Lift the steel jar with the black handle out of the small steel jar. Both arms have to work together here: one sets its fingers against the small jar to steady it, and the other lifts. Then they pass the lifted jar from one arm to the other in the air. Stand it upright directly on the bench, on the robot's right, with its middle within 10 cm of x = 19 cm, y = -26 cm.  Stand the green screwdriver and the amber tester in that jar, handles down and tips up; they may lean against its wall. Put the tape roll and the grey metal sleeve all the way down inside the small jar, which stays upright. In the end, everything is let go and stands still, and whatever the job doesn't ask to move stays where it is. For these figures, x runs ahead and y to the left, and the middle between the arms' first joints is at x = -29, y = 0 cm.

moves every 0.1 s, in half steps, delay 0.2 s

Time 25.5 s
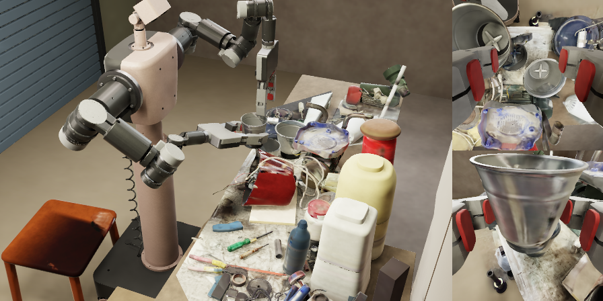C535 R528788699569532565568502427090e443749574 L540766716501600506540494591100e520709742

R467502461502482499500e471492434
R462498454500480500500e466488430
R452488452500478500500e460484427
R445484444501480497500e453480426
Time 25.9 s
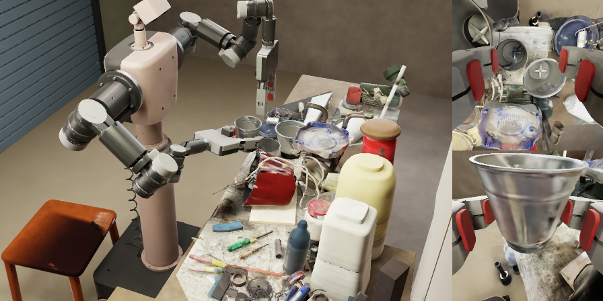C535 R520788692559531574578502437090e437748561 L540766716501600506540494591100e520709742

R436474443500478496500e447476426
R430476438497476492500e445470431
R423472437498478494500e440468435
R418470439498478494500e438464442
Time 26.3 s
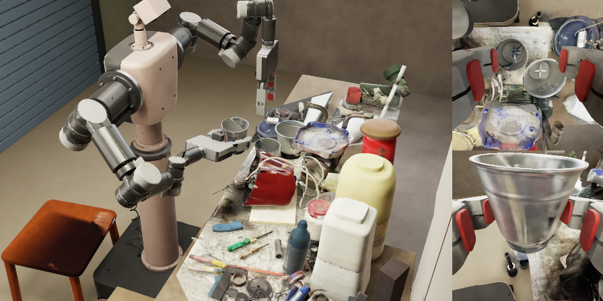C535 R506782681545529584588499453090e427743546 L540766716501600506540494591100e520709742

R412472441497478492500e436464449
R411476443495478493500e437464455
R416478446495480493500e442466464
R423482454495484493500e447468471
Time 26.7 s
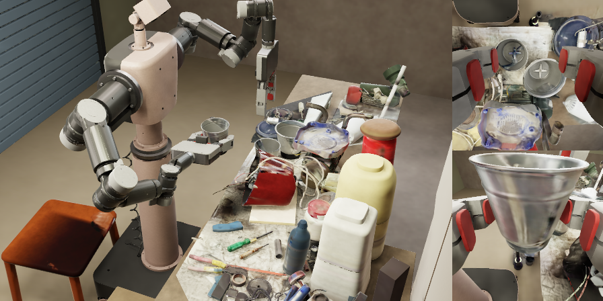C535 R486775670530529591595495470090e414736535 L540766716501600506540494591100e520709742

R428486461494486496500e454472479
R440490469497486497500e462478484
R459494475497490499500e473484491
R476496486e483490494
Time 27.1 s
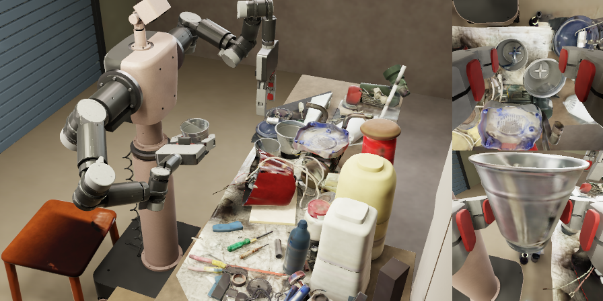C535 R470772662520530593598490482090e405731530 L540766716501600506540494591100e520709742

R493500494e492494496
hold
hold
hold
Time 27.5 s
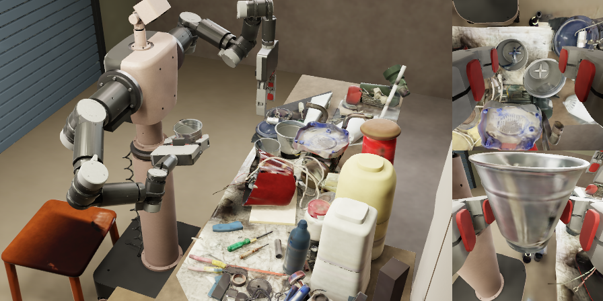C535 R467771660518531593598490484090e402729529 L540766716501600506540494591100e520709742

hold
R507502495e500502500
R527512480500504500500e496510501
R551526458502510499500e491520503
R568538435503516501500e488530507
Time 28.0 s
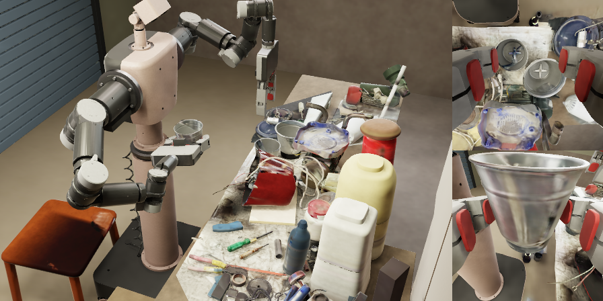C535 R469772658519531593598490483090e401730529 L540766716501600506540494591100e520709742

R578550411502520506500e484536508
R578562393505522507500e481540511
R575568374504526505500e477542513
R561576360503528508500e471540513
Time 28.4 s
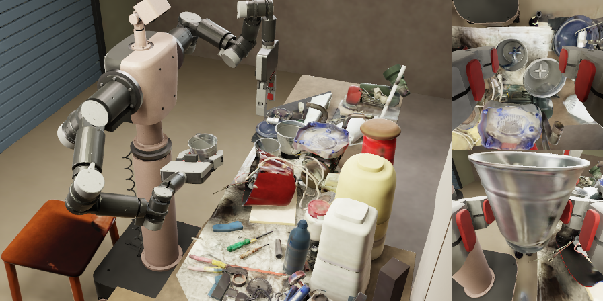C535 R485781640531529591595492470090e398737531 L540766716501600506540494591100e520709742

R543576352503530508500e469538514
R524578351503530508500e467534514
R504570356503528508500e469528514
R491562371500524506500e473522512
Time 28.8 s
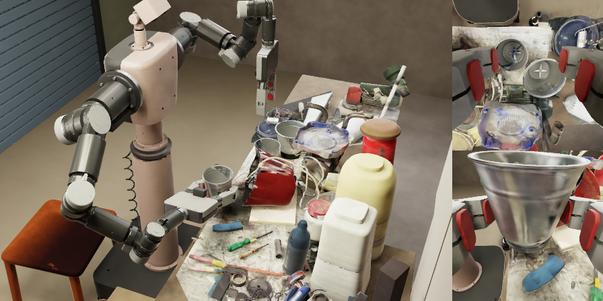C535 R495799605550529582585497448090e391745534 L540766716501600506540494591100e520709742

R484550393500520504500e476518509
R484534421501516504500e479512508
R487524454499510503500e487506505
R494510483e492502501
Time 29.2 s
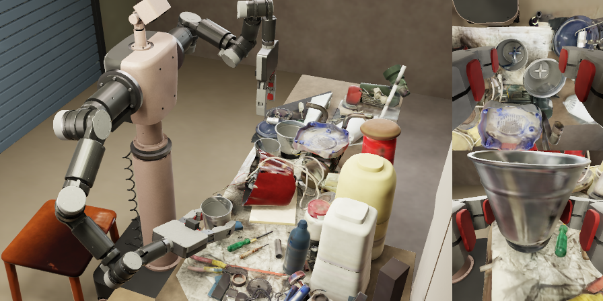C535 R492808585560530574578500438090e387749536 L540766716501600506540494591100e520709742

hold
hold
hold
hold
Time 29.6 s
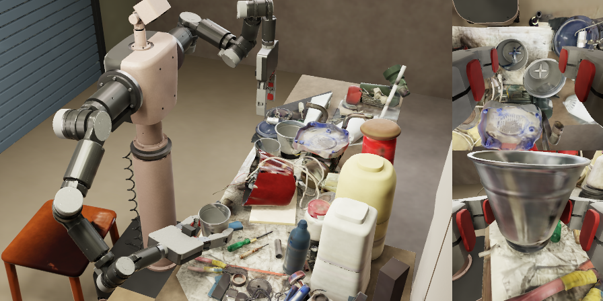C535 R492809583561531573577499436090e386750536 L540766716501600506540494591100e520709742

R500510500
R502520499
R503524501
R503524501
R502522499e513528519
R504520499e513528519
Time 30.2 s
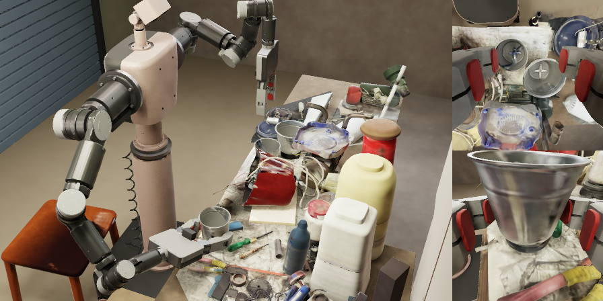C535 R492814583561531573577499436090e388753538 L540766716501600506540494591100e520709742

R504516499
R500516500
R500506500500500500519
R499500498500500500519
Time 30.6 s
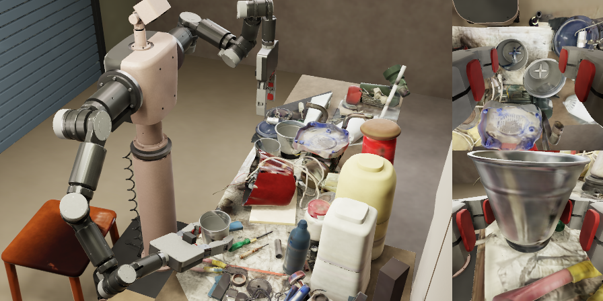C535 R492817583561530573577500436089e391757541 L540766716501600506540494591100e520709742

R497500499500500500505
R499502498
R491500488
R485496482
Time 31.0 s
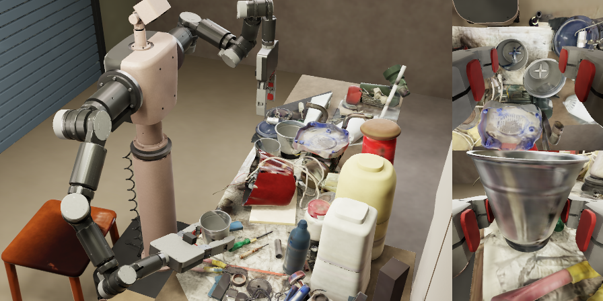C535 R492817583561530573577499436106e391757541 L540766716501600506540494591100e520709742

R485496482
R485496482
R484496480
R487498481
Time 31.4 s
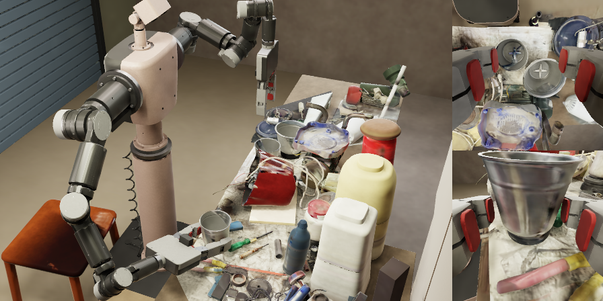C535 R488816579561530574577500437106e391756540 L540766716501600506540494591100e520709742

R489492483
R487488483496500501500
R488490485e475490490
R487486488495500504500
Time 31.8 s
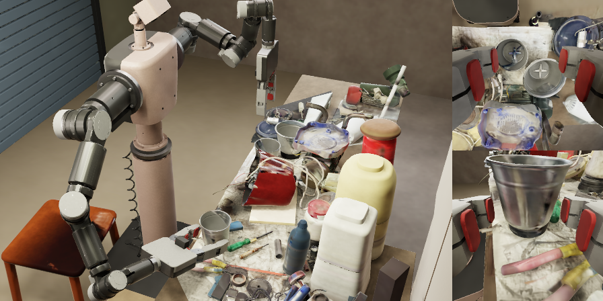C535 R486814575561531573577498436106e389753538 L540766716501600506540494591100e520709742

R489480487494500507500
R490484489496500506500
R491482493495500504500
R491478493491500505500
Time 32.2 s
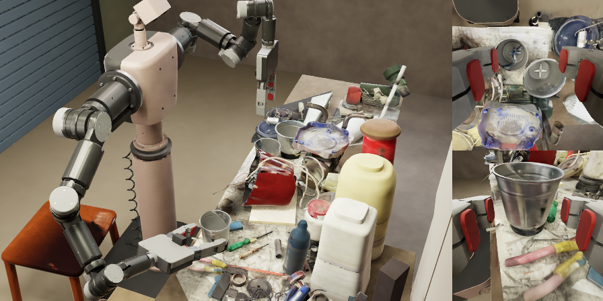C535 R484810573560536572577499437106e384748535 L540766716501600506540494591100e520709742

R492484495493500505500
R495494498e492502501
Re498516507
hold
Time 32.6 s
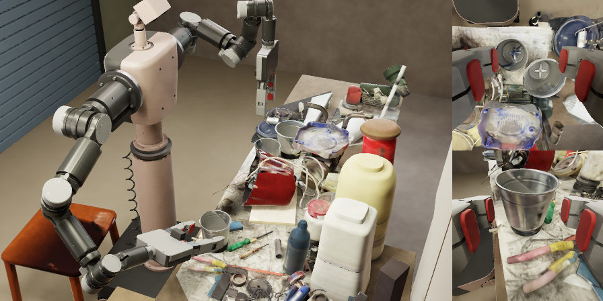C535 R483807571559540570577498436106e380743532 L540766716501600506540494591100e520709742

hold
hold
hold
hold
